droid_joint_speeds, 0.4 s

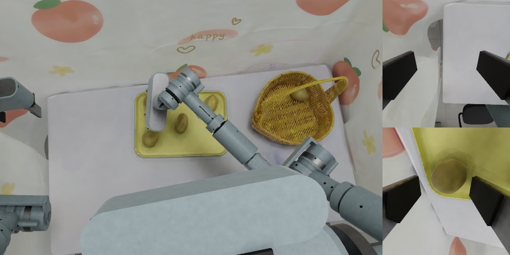R joints 147 -108 -122 -61 3 77 140, 473 78 55, 31 21 -93, -93 27 -25, 70. L joints -134 -86 104 -111 -11 132 -17, 458 412 212, -2 1 -100, -4 -100 -1, 88. Camera 146 7 1058, 22 -4 -98, -19 -98 0

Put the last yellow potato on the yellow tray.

[0.04, 0.07, -0.05, -0.39, 0.10, 0.39, 0.06, 0.21, 0.00, 0.00, 0.00, 0.00, 0.00, 0.00, 0.00, 0.00]
